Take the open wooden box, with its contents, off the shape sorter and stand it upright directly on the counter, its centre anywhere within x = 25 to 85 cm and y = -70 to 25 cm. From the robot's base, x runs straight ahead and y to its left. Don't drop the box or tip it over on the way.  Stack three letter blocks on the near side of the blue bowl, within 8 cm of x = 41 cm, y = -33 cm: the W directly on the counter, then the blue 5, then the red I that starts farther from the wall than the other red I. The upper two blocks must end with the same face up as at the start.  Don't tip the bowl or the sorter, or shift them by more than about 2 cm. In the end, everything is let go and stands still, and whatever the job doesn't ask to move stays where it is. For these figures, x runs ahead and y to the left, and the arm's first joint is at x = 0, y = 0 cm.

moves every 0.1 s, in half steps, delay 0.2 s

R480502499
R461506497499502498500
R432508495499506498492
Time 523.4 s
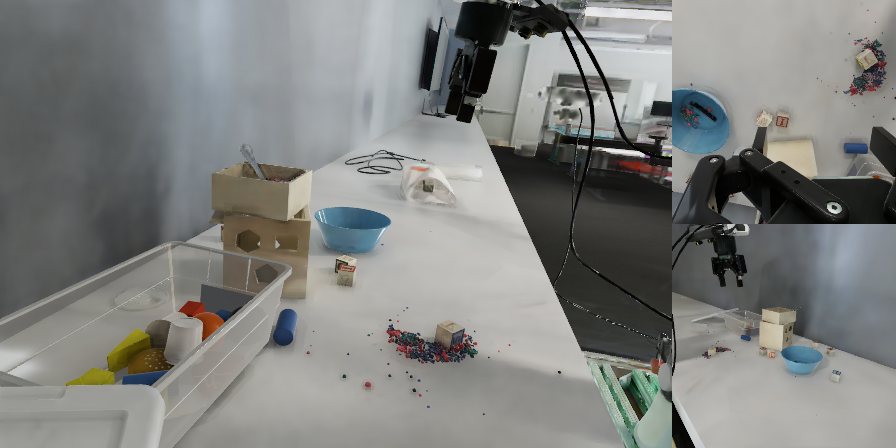C517 R546516438488599505496505400088e655453372

R410510493497508497492
R395508494497508497489
R390508496496508495500
R388506497496510495491
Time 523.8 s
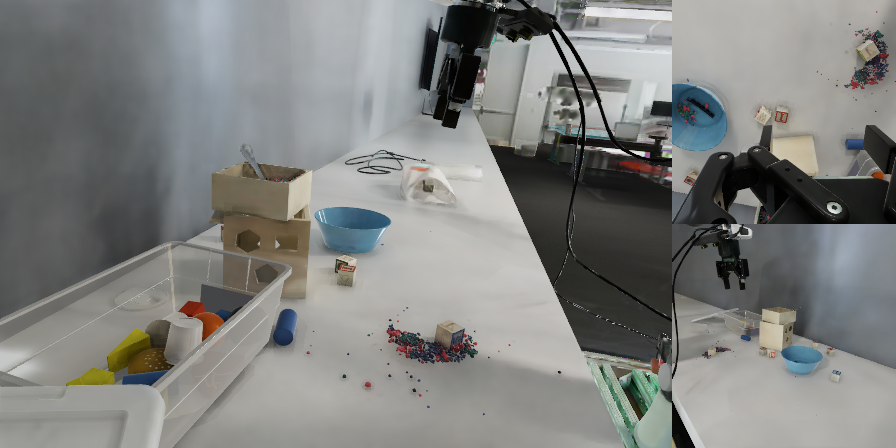C517 R540518438489599506495505400080e650452374

R388506497496510495500
R388504497497510497492
R388504497497510497500
R388504497497510497491
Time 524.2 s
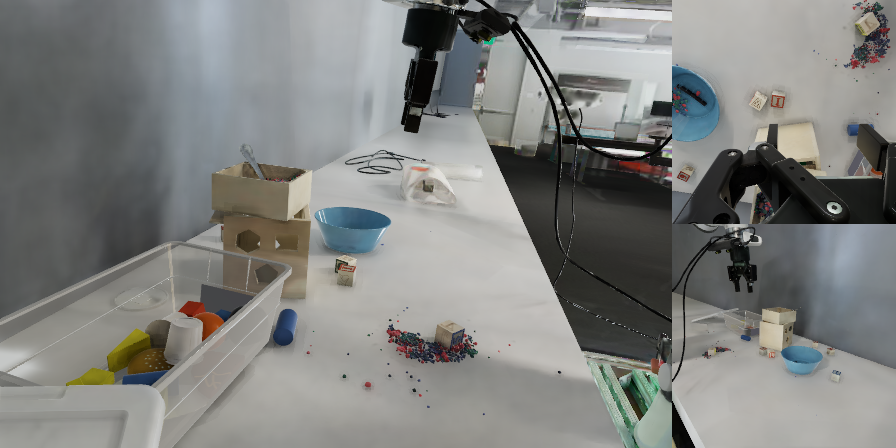C517 R526520437492600505492504400071e638449378

R388504497497510497495
R388506497497510497491
R388506497496510495500
R390506496496510495492
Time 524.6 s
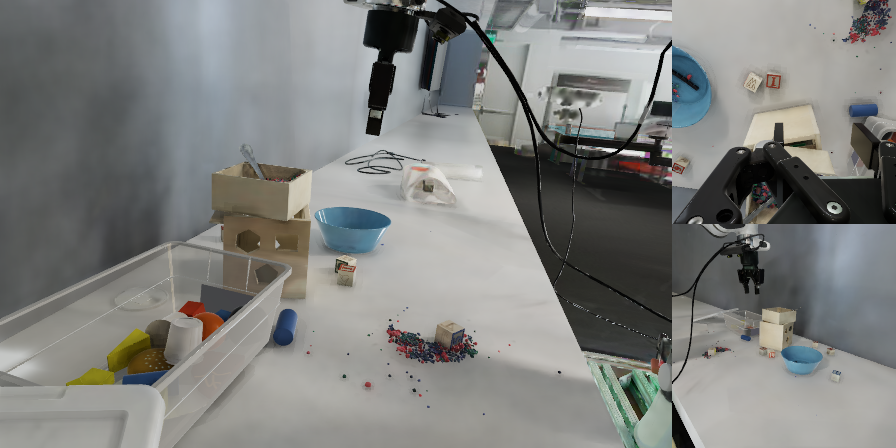C517 R512522436493600504488503401061e625449381

R392506495496510495500
R395506492495510493492
R397506491493510494500
R396506489493510492492
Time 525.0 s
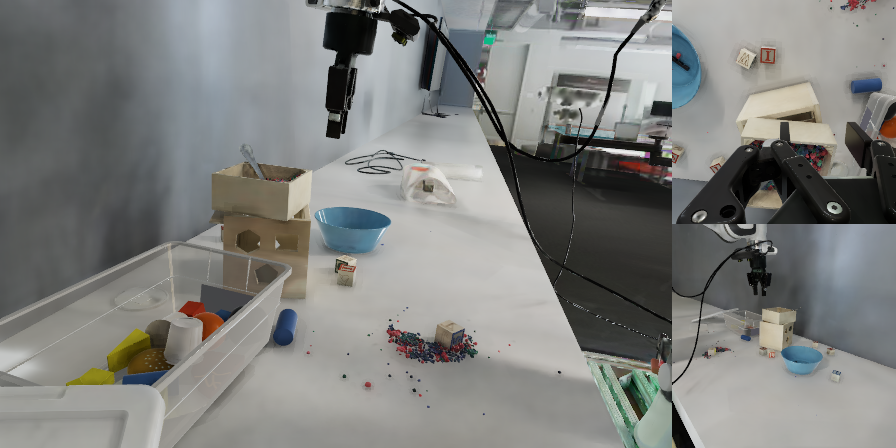C517 R498524436494600504484503401052e611451384

R395508492495510491500
R397510491495508493492
R404510493495508493500
R421508493495508493500
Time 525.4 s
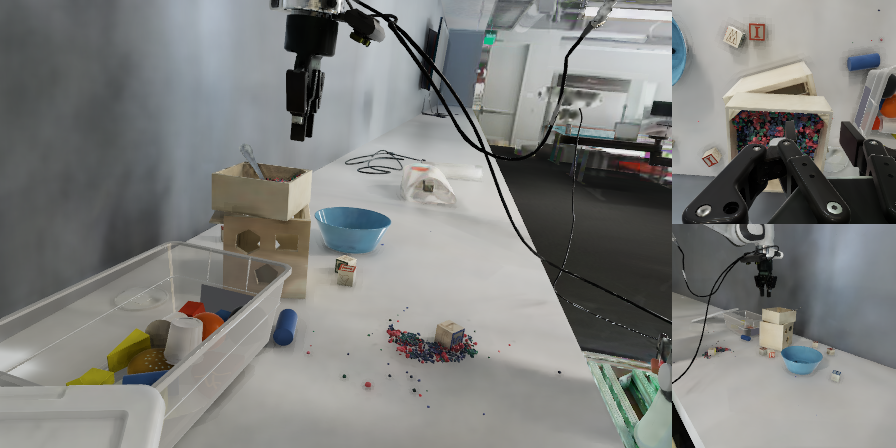C517 R484526435496600503481502402043e598455387

R434506494496506495500
R442504494496506495500
R452502492497506497500
R459502492497506497500
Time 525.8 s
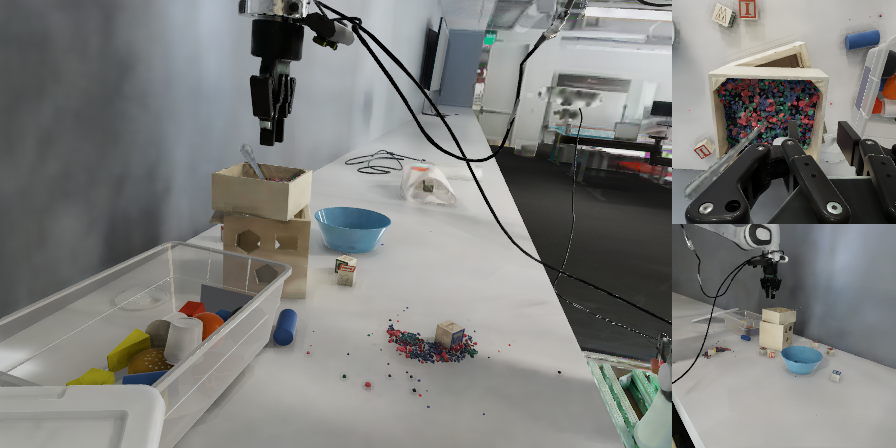C517 R474528434498600502479502402039e587460389

R465502492497504497500
R473500491497504497500
R478502491497504497495
R479504491497504497495
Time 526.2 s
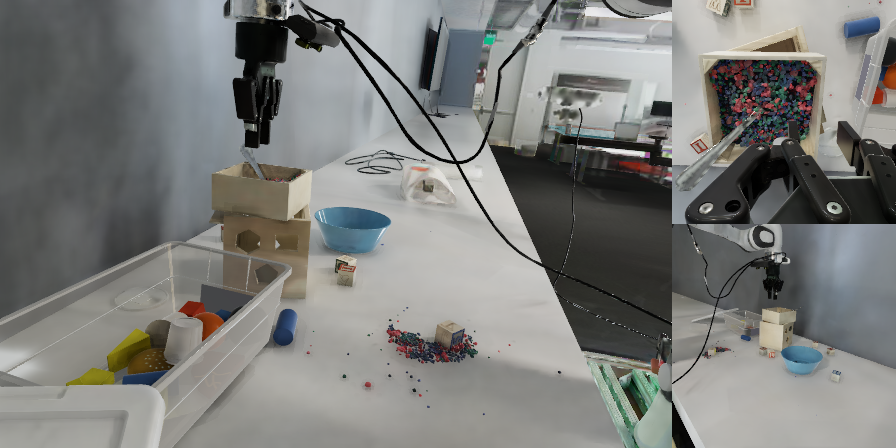C517 R469530434499600502478502403039e581464390

R481508490497504497500
R483508489495504498500
R488504490495504498500
R490500491
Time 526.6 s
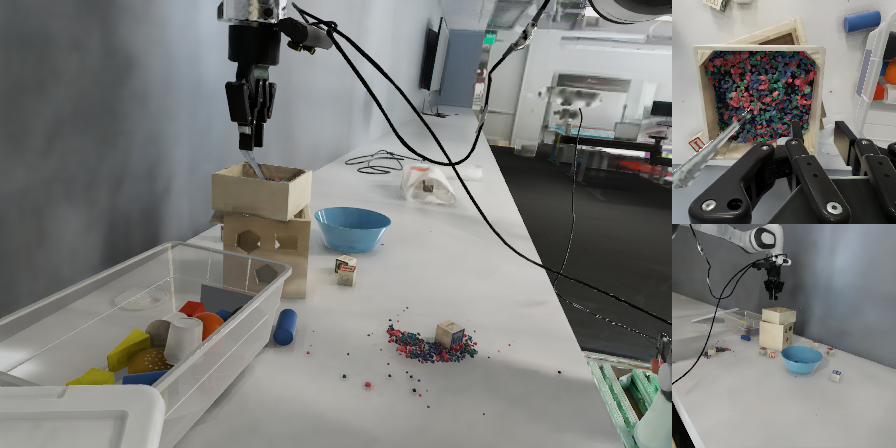C517 R466531434499600502477502403034e579466391

R495496491
R495496493
R497496492
R497496492
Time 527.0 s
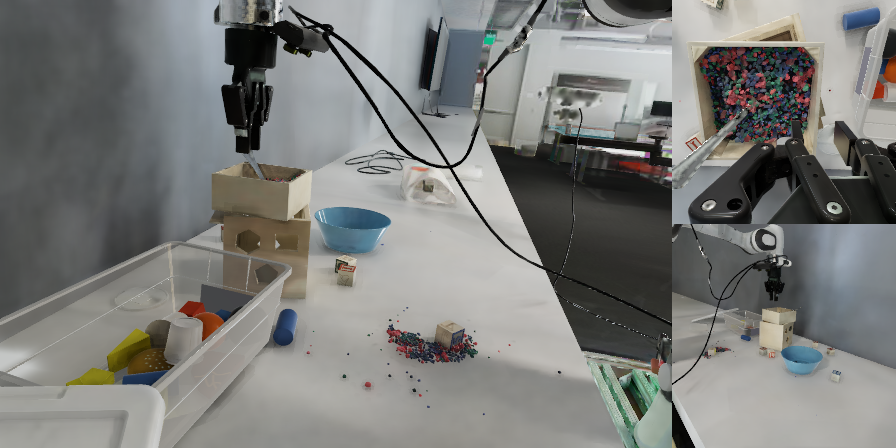C517 R465532434499600501477501403034e578467391

R496496495
R497498497
hold
hold
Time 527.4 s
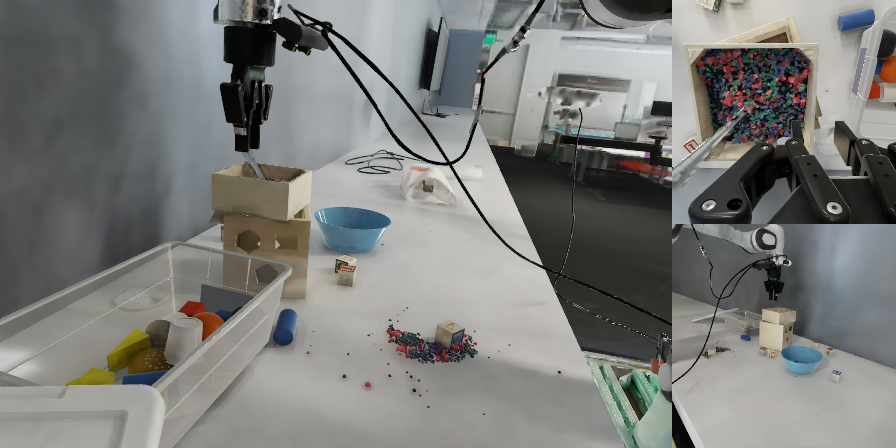C517 R465531433500600500476500403034e577467391

hold
hold
hold
hold
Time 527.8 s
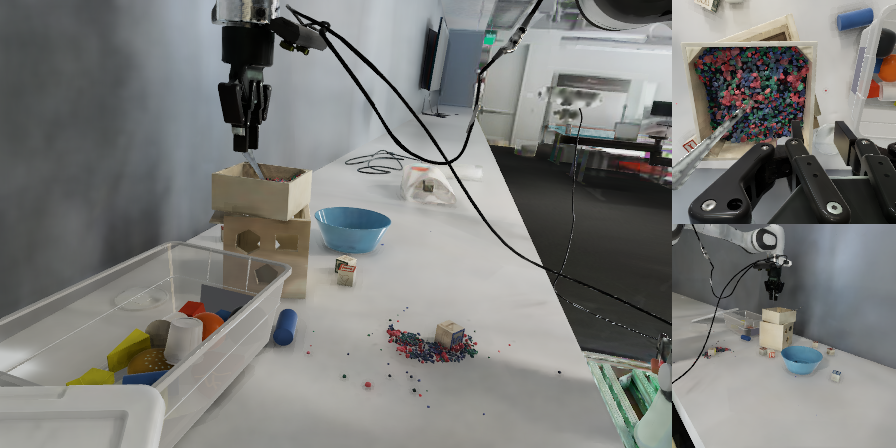C517 R465531433500600500475500403034e577468391

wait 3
R501520497
R502542495
R502568495
R500586496
R499584498
R499572498
R501552497
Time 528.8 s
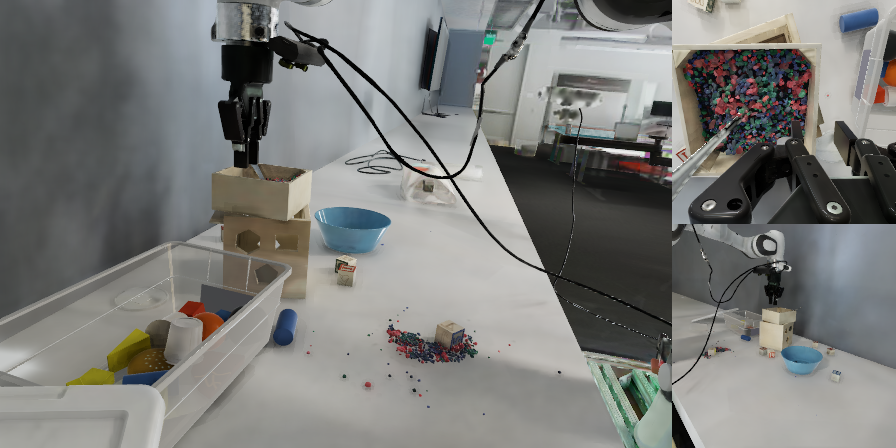C517 R465539433501600499475499403034e576468391

R501536497
R501522497501500504466
R501512497501500504466
R499508498503500503469
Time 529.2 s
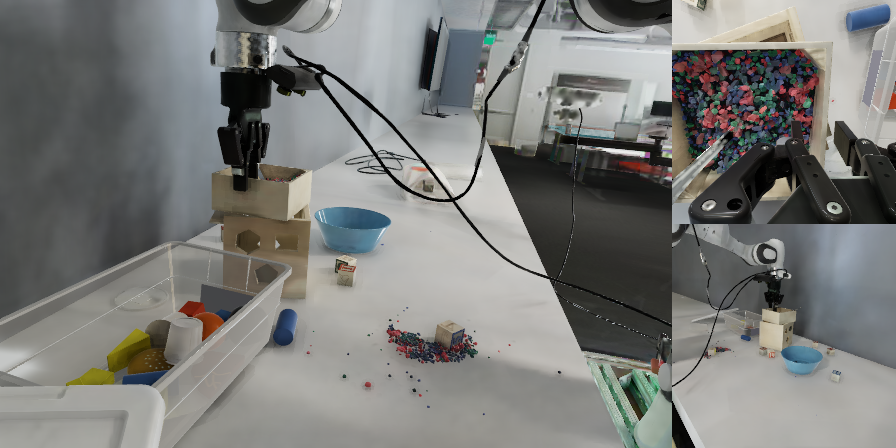C517 R465547433502600499475499403033e576469391

R499506498503500503478
R499506498503500503488
R502506499503500503495
R502506499503500503495
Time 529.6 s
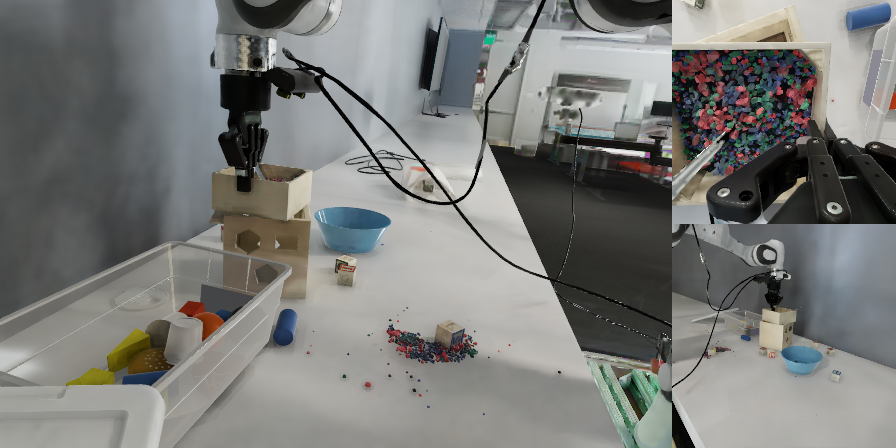C517 R465547432502600499475499403005e576469391

R502506499503500501495
R504506499
R504506499
R504506499
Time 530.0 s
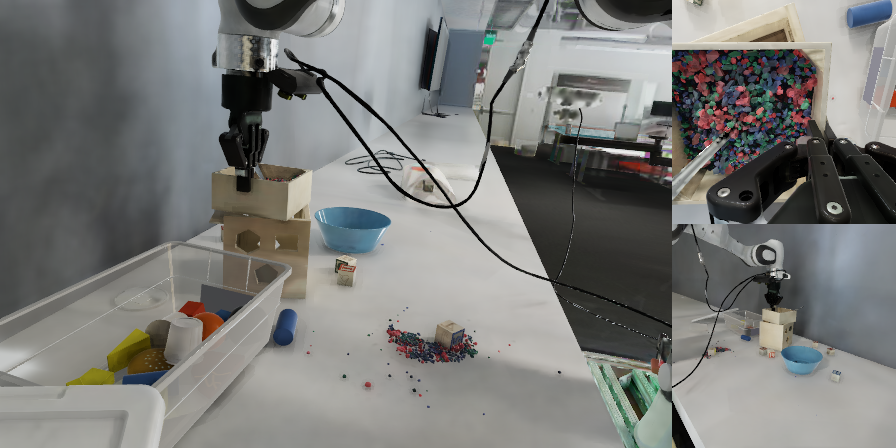C517 R465547432500600499475499403005e577468391

R504506499
R504496499
R504486499
R504470499
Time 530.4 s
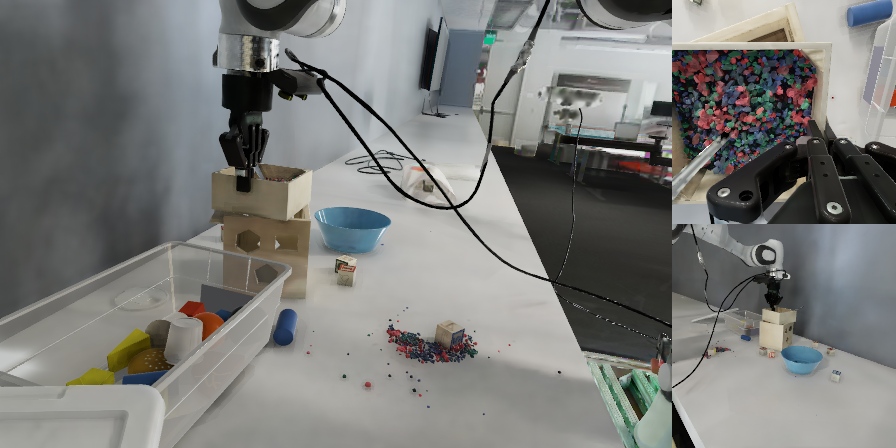C517 R465547432499600500475499403005e577467391

R504456499
R504446500
R505434502
R504438505
R505444507
R505454507
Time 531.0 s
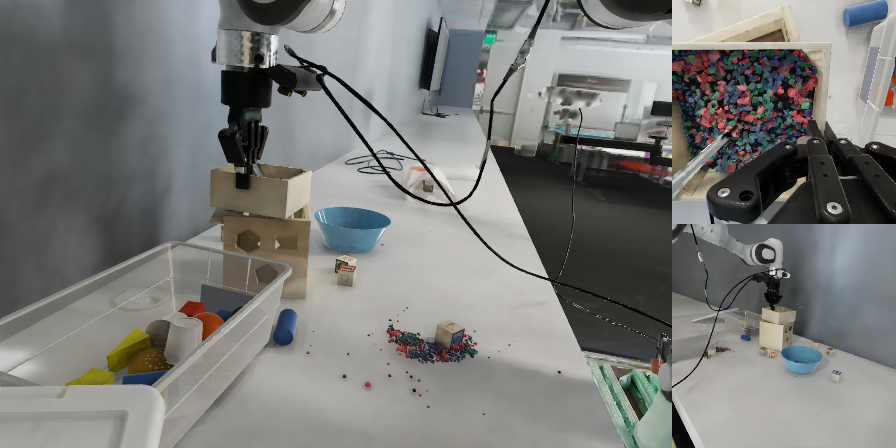C517 R464546432499600499475499403005e577467391

R507460506
R507462506
R505466509
R505474509
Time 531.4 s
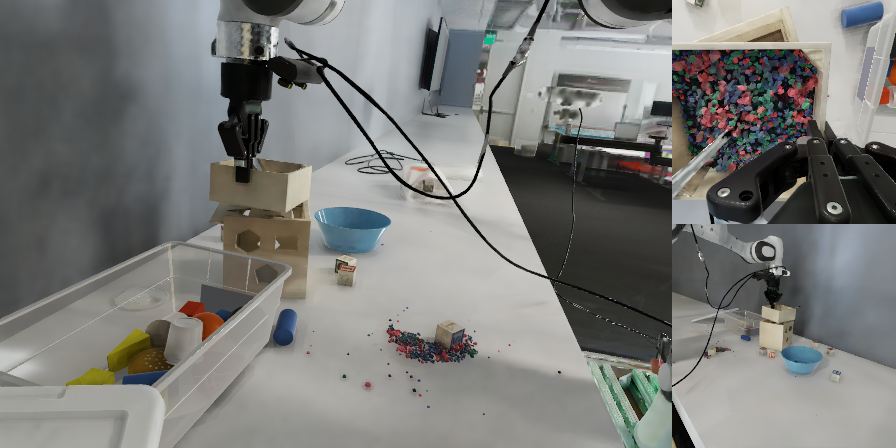C517 R465543431500600499475499403005e577467391

R503488508
R501498504
R501506502
R500508500
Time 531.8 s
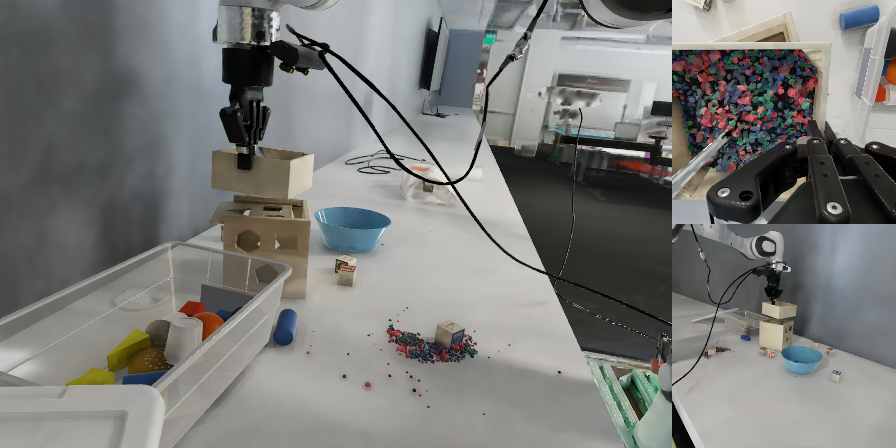C517 R465538432500600500475500403005e577467391

R500508500
R497508499
R502486499
R504466500
R529454504500504500495
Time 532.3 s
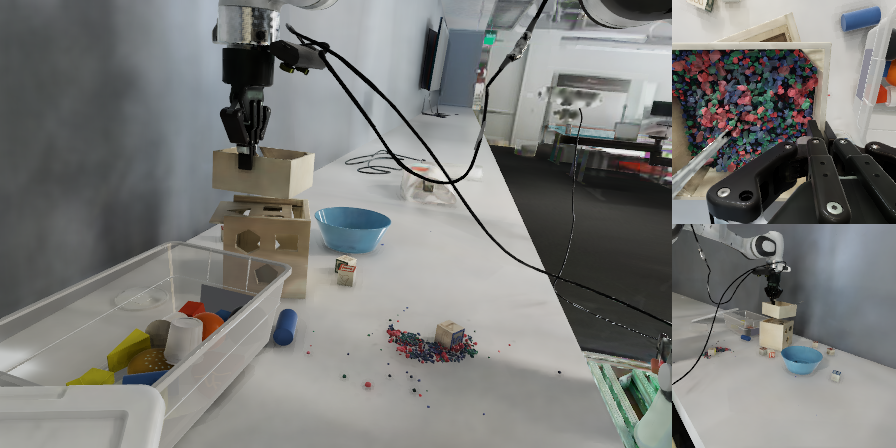C517 R465538432501600500475500403005e577467391

R552448508501508502495
R577466512499512503495
R595486510498514501495
R606508506498514501495
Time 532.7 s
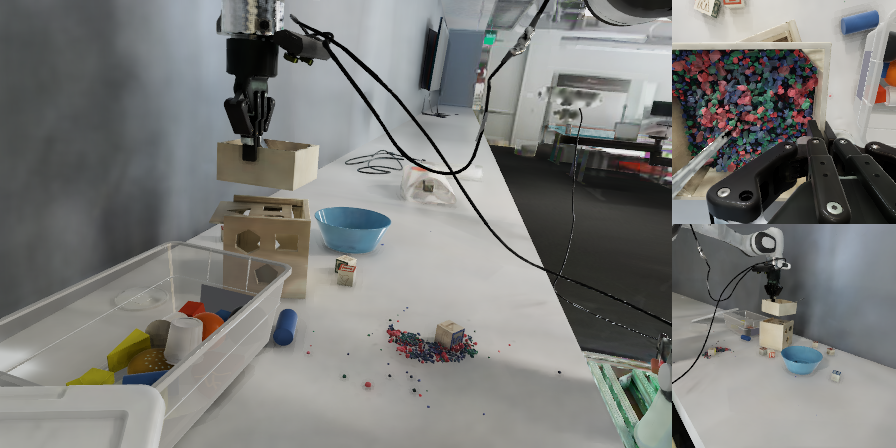C517 R468534434501600501473501404005e579466390

R608522505499514503495
R606528504500514504495
R607528501500514506495
R607526501500514506495
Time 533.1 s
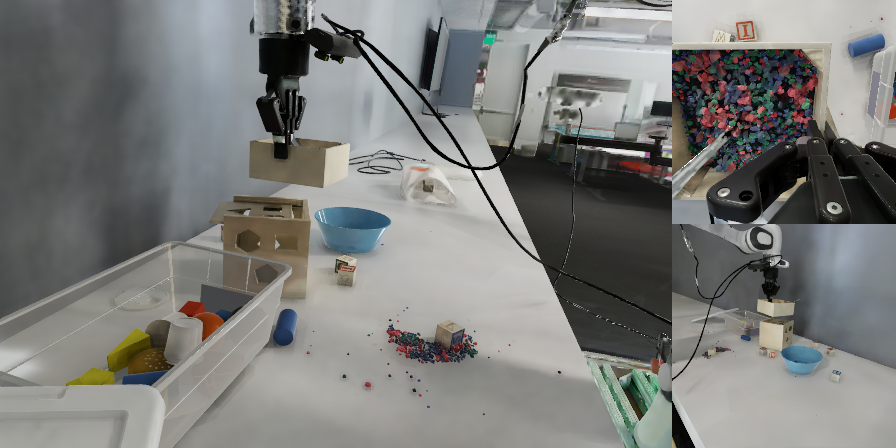C517 R480534436503600500466501406005e588459389

R607524501500514506495
R604524500500514506495
R603524501501514508495
R603524501501514508495
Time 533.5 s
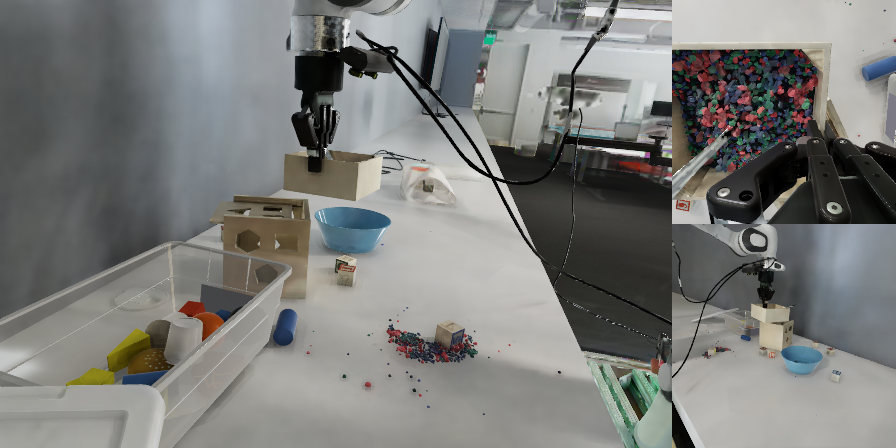C517 R494539438504600500460501409005e599454388

R603524501501514508495
R603522501501514508495
R601522501501514508495
R599520502503514508495
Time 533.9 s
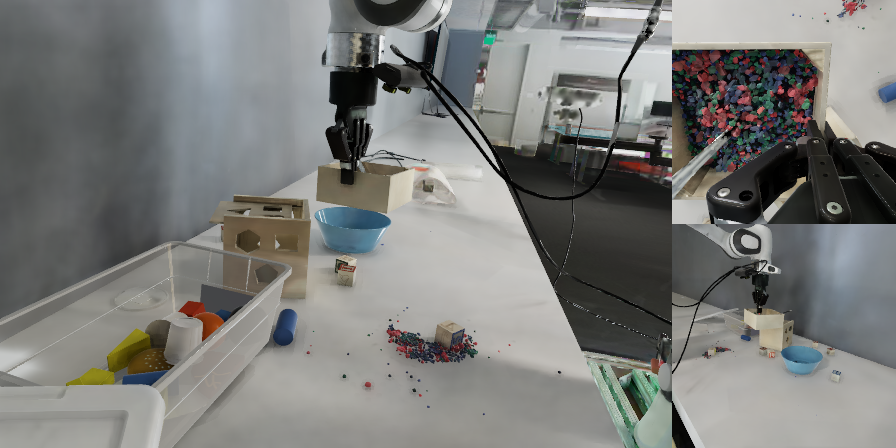C517 R508543440504600499453501412005e609451386

R599520502503514508495
R597520503503514508495
R597520503503514508495
R595520503503514509495
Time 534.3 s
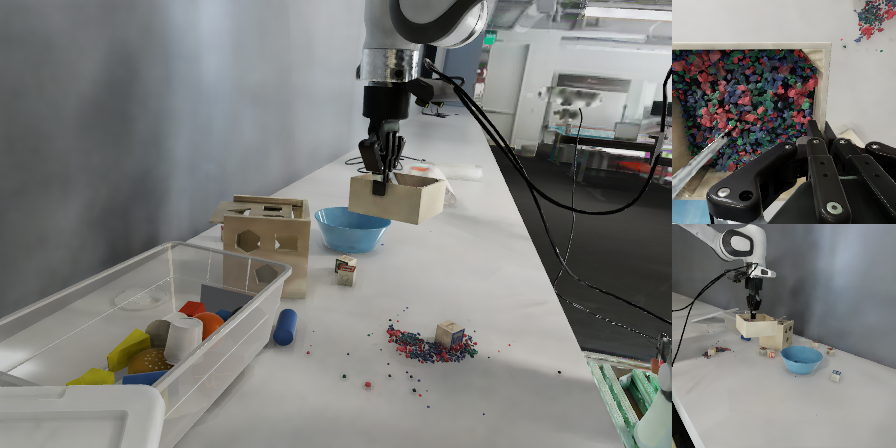C517 R522547442504600499447501415005e619449384

R595520503503514509495
R594520501503514509495
R592522502503514509495
R591524503503514509495
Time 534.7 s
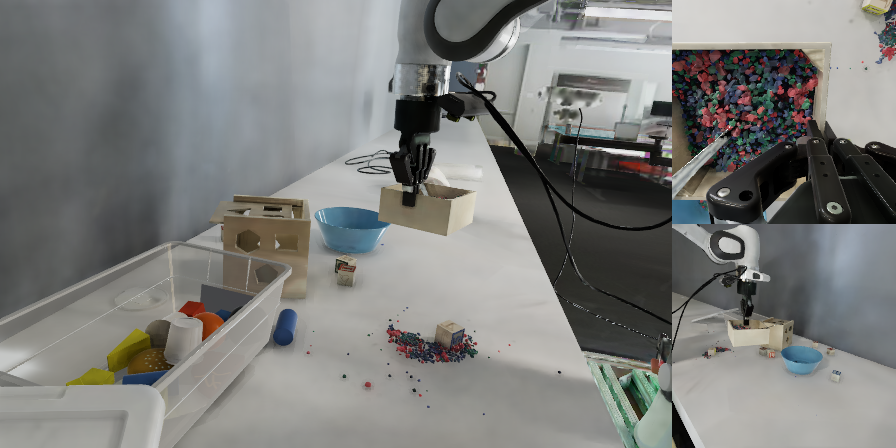C517 R536552444504600499441501419005e628449382

R591526503503514509495
R586530502503514508495
R584534503503514508495
R577542501505512509495
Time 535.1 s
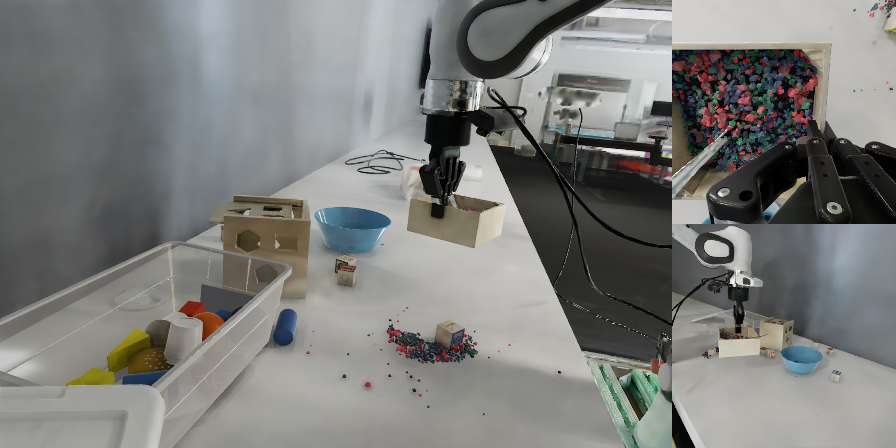C517 R549557446504600498436501423005e637449379

R571548502505512509495
R553562500505508509495
R535568498505506507495
R518552496505504507495
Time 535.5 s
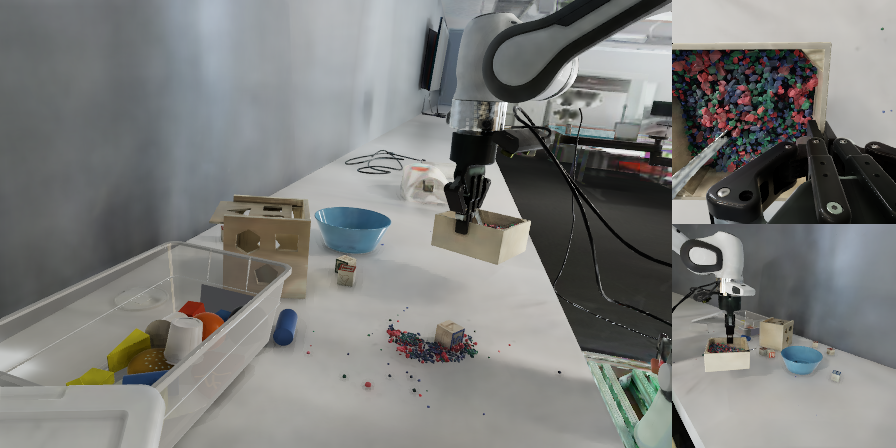C517 R561564447503600498432501427005e642450377

R506548498504502505495
R499544503504502505495
R496544506504502505495
R498536507
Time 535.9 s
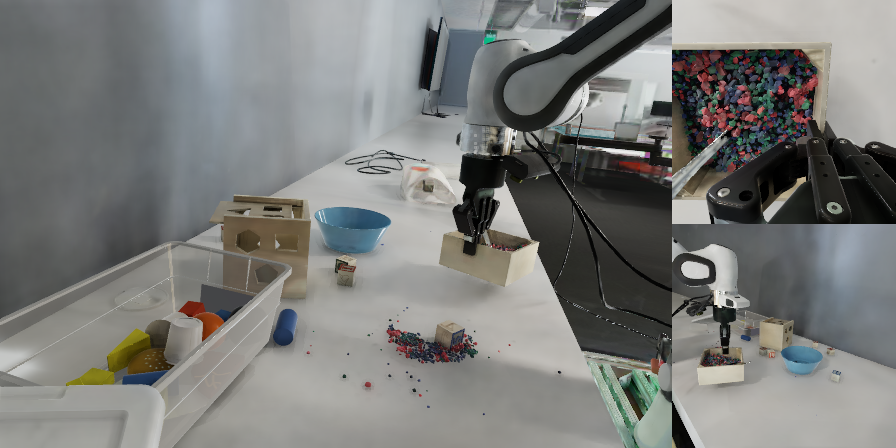C517 R565573446502600498430500428005e641450377

R498532505
R496526506
R495522504
R495518504
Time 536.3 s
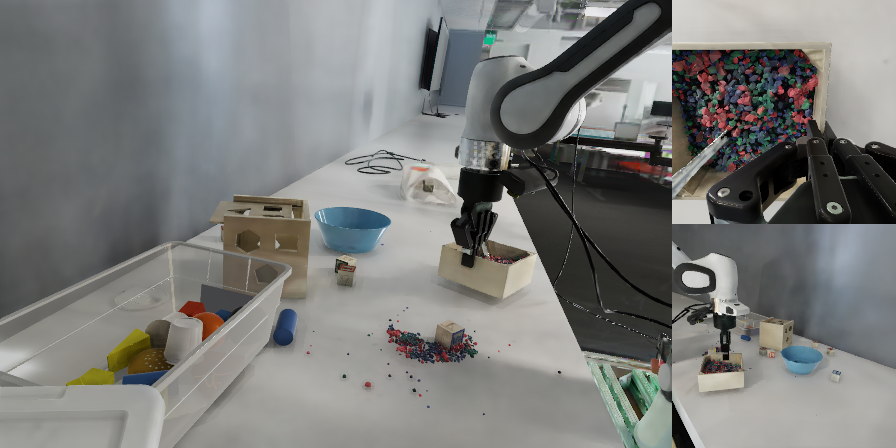C517 R565579447502600499430501429005e638449379

R494516502
R494516502
R494518502
R494514500
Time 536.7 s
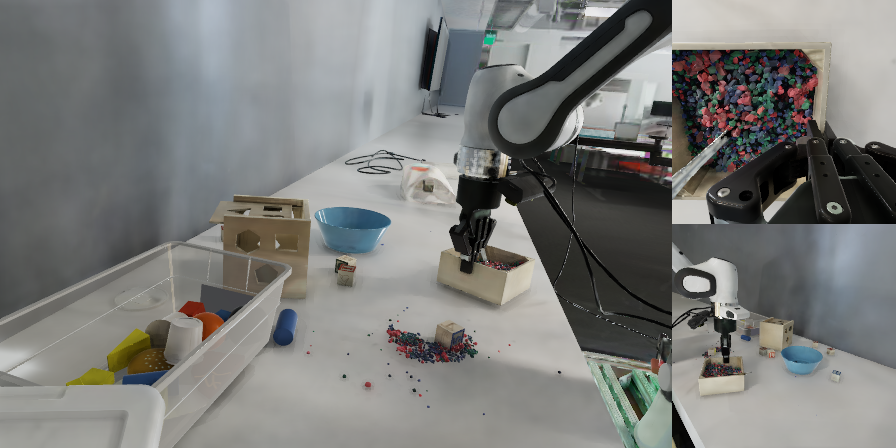C517 R565582447502600499430501429005e636449381

R496512500
R496510500
R497510497
R497510497
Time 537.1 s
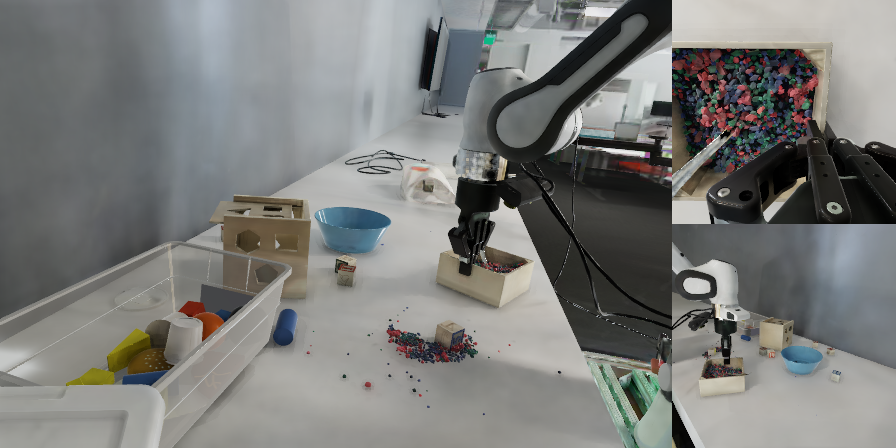C517 R565582447502600500430502429005e635449381

R497508497
R497508497
R499506496
R500506496
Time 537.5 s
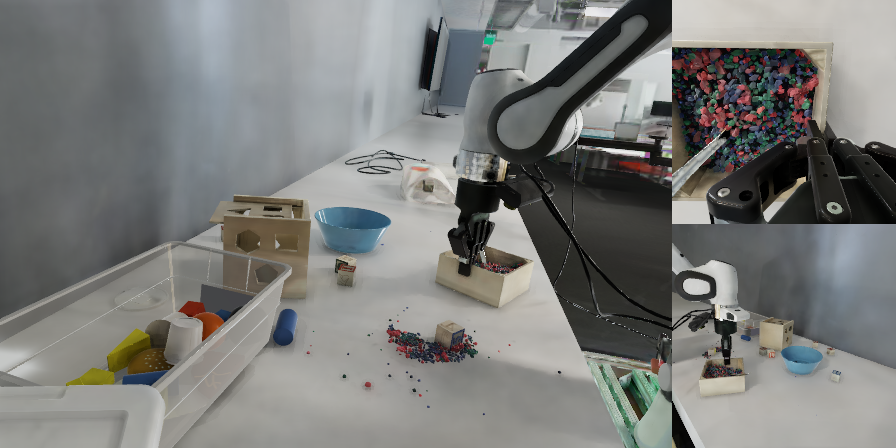C517 R565583448501600500430501429005e634449381

R500506494
R500506494
R500506494
R500506494498500501529
R500506494498500501529
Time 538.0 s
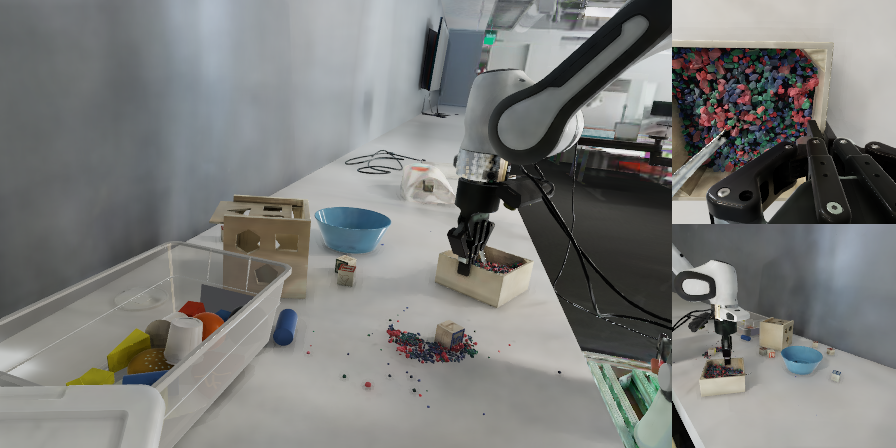C517 R564583448501600501430501429005e635449381

R502506493498500501527
R500504496498498501518
R499500498498498501509
hold
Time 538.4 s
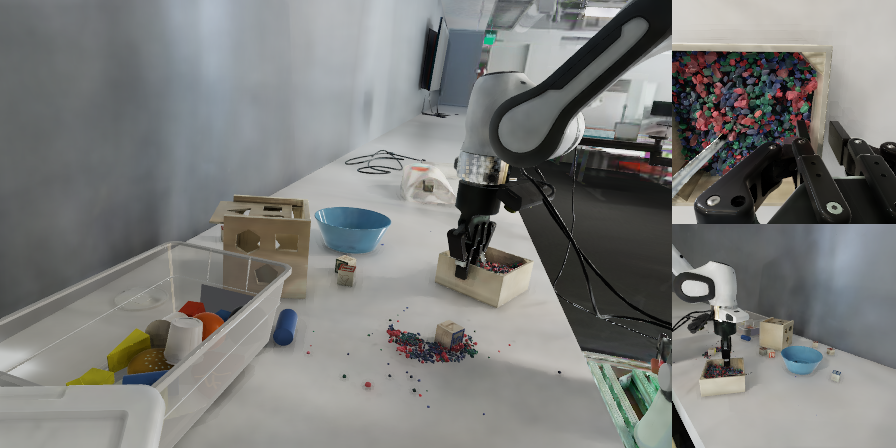C517 R565584447500600501430500429029e634449382

hold
hold
R501496502
hold
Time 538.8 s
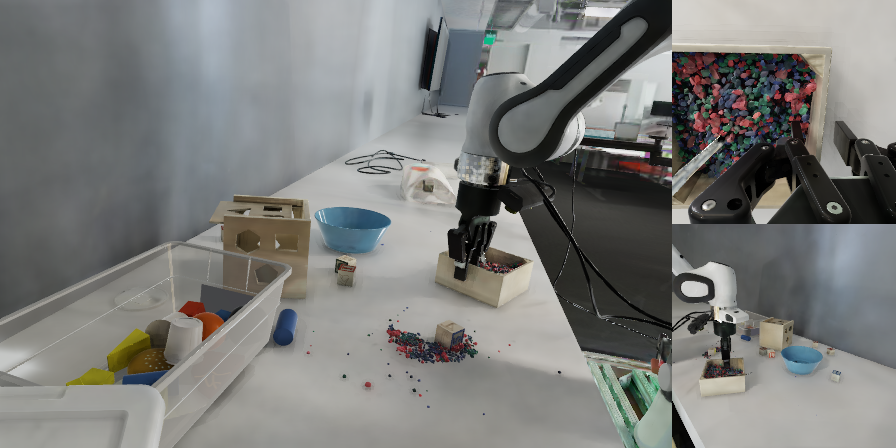C517 R564584447500600500430500429034e635449381

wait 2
R501476502
R501456502
R494426502499494498500
R490402502499488498500
R474404503500474500500
R461418504502462499500
R453446505501454497505
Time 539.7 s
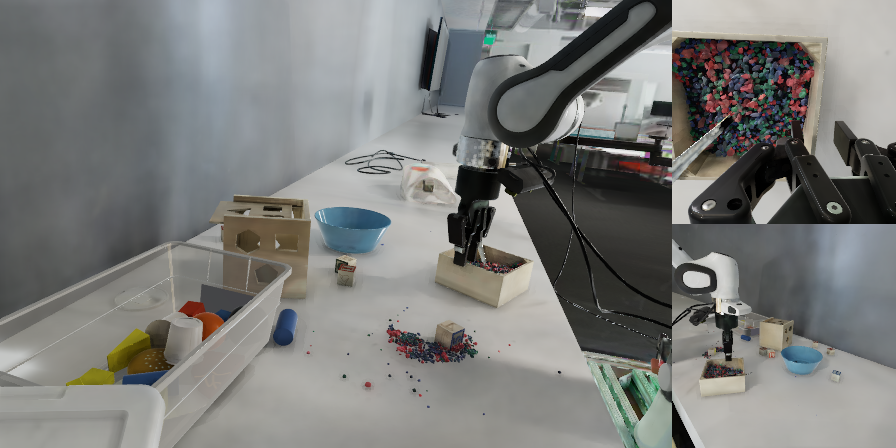C517 R563576449499600499433499426034e638449380

R449470506500450496505
R448490510500448496506
R446502516498448494500
R446510520498448494500
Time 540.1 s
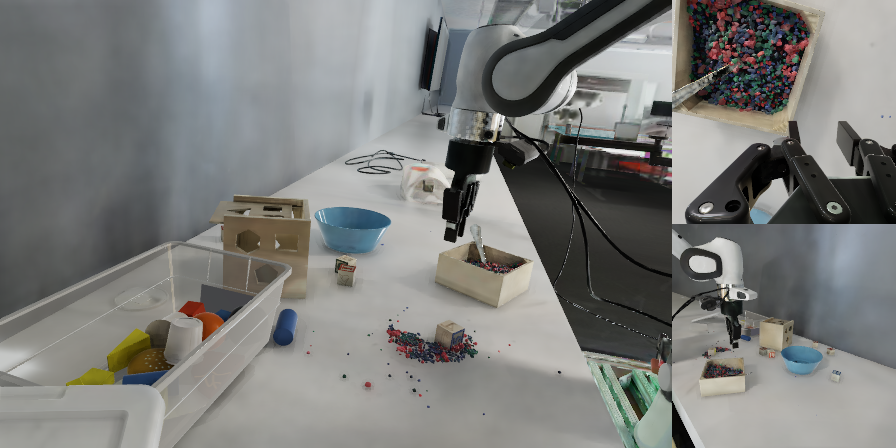C517 R556566449498600501451500413039e640449380

R444512523500448494500
R443514525500448494505
R441514524500448496505
R439514525500448496506
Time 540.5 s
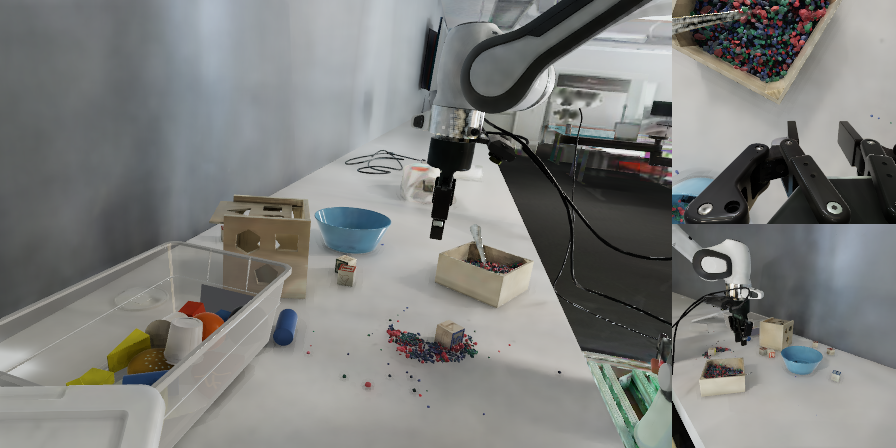C517 R548566451498600500476499403041e633449383

R438514527500448496500
R438514527501448497500
R438516527501448497500
R438516527503448497500
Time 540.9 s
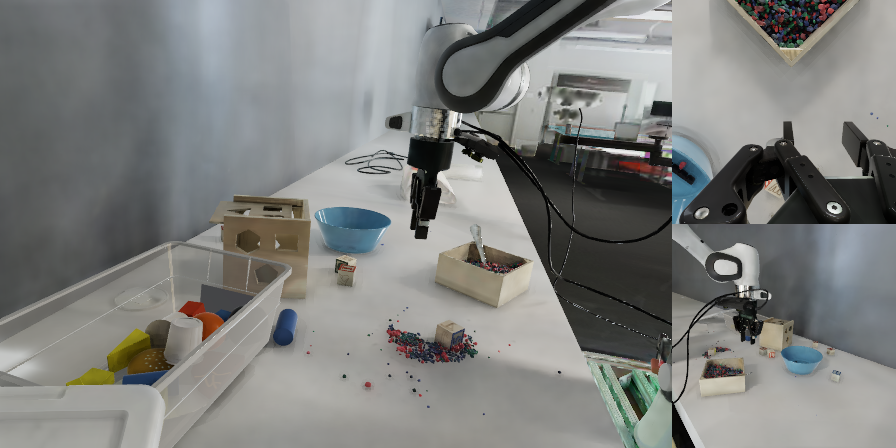C517 R540567453499600499503499400048e625449386

R436516528503448497500
R436516528503448497506
R436518528501448497506
R436518528501448497506
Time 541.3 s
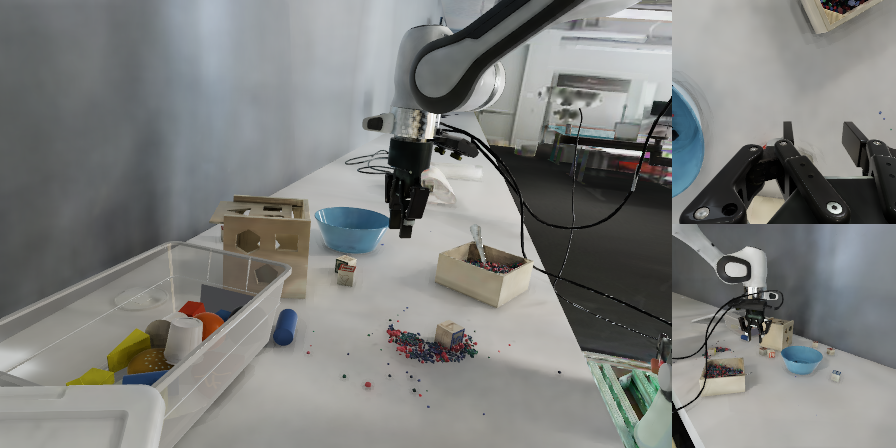C517 R532569456499600499530500404048e616450389

R435520526501448497500
R436520524501448497500
R439522520501450497500
R452520515500462496500
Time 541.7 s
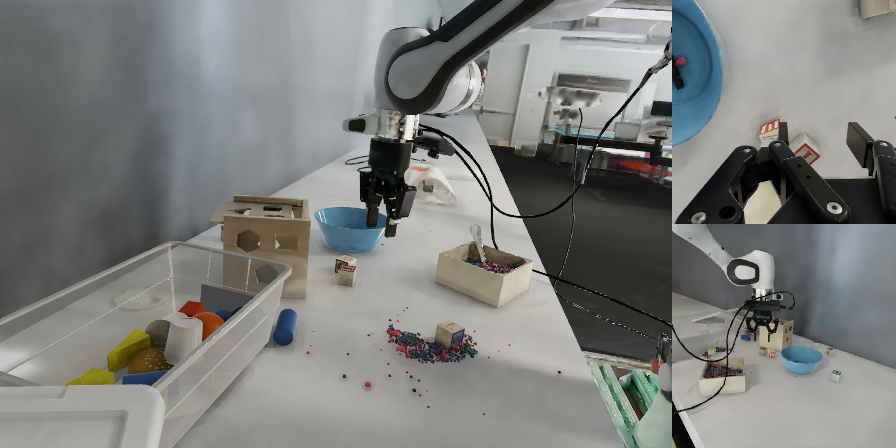C517 R524570459498600500554501416055e607452390

R458520513500468496505
R466518511500474496505
R469516507499476496500
R472516506499480496500
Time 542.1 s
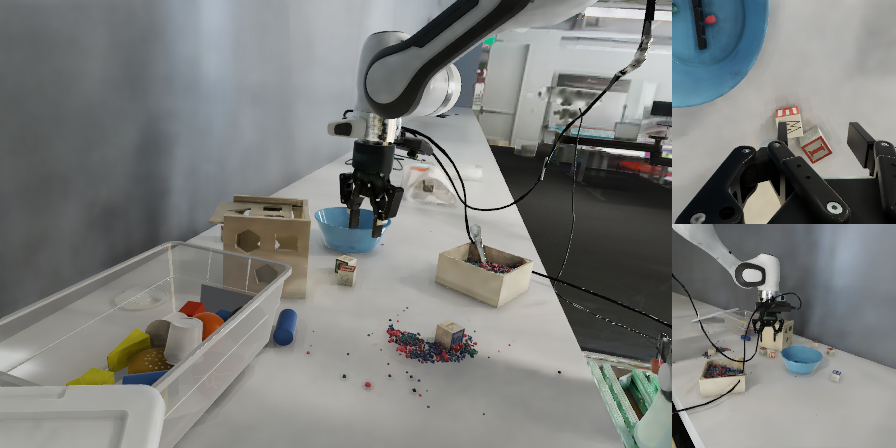C517 R517572461499600501570501429058e600455391

R480514503499486496500
R484516504499488496500
R486518503497490497500
R486522503497490497500
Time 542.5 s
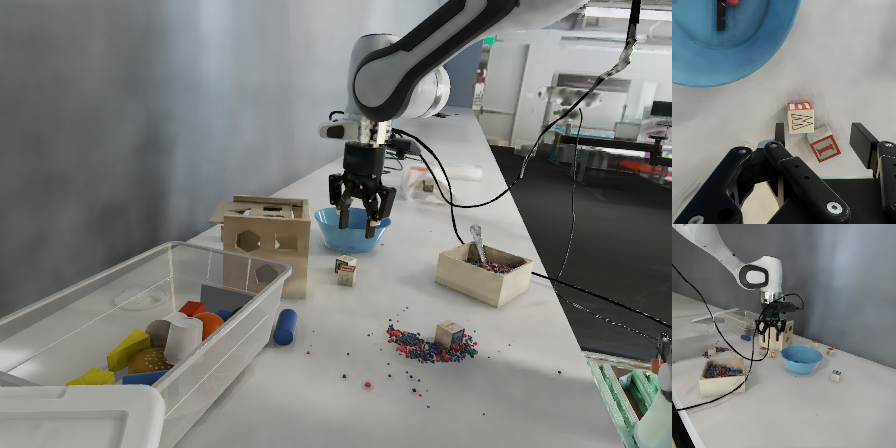C517 R513573462499600501577502436060e597456392

R490520502497492497500
R492516501
R494512500
R496510500
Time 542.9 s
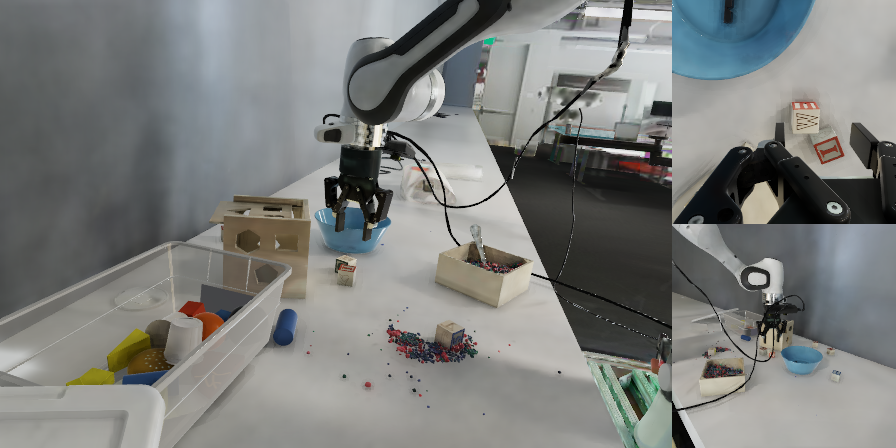C517 R512575463499600501580501440060e595457393

R497508499
R497508499
R497508499
R498506501
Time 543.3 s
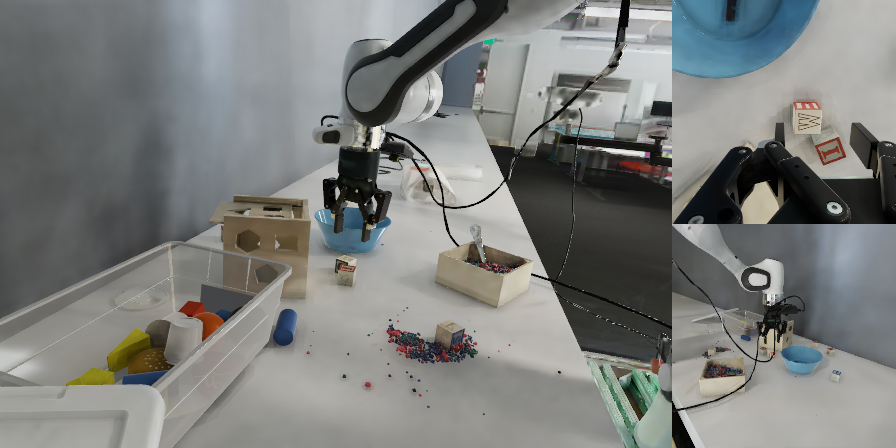C517 R512575463500600501580501441060e594457393

hold
hold
hold
hold
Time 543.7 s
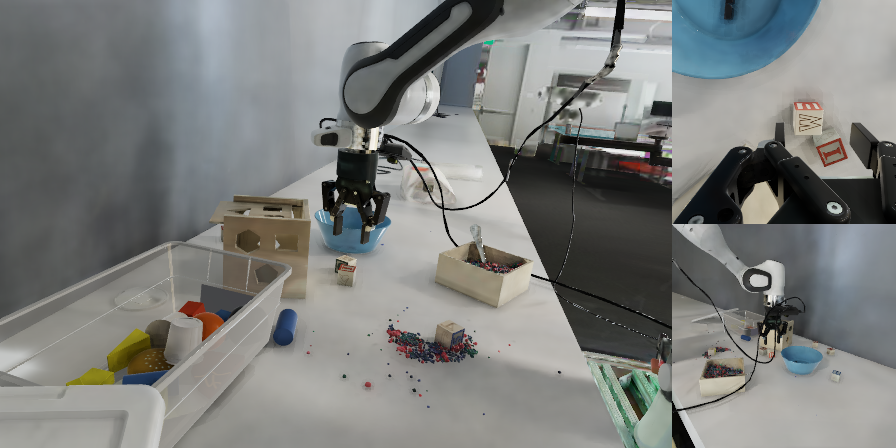C517 R511576463500600500580500440060e593458394

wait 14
R499512498
R497524499501502502500
R495538498
R494548500501504502500
R491556503
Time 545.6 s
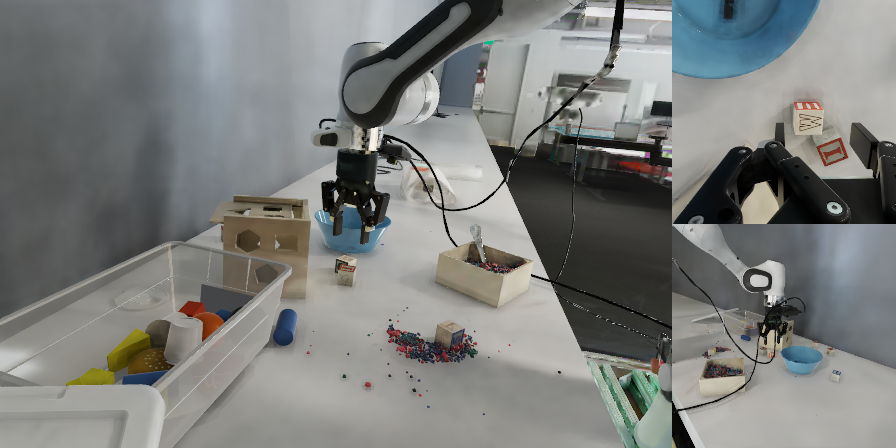C517 R511577463500600499580499440060e592458394

R491560505
R492560507
R494558507
R495550508
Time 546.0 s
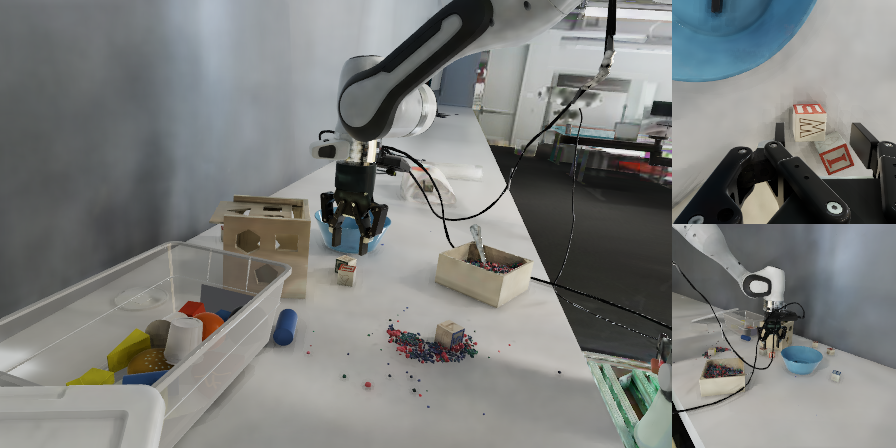C517 R511583462501600498579498439060e590460394

R495540508
R495528508505500502460
R494518507503500503460
R494512507503500503460
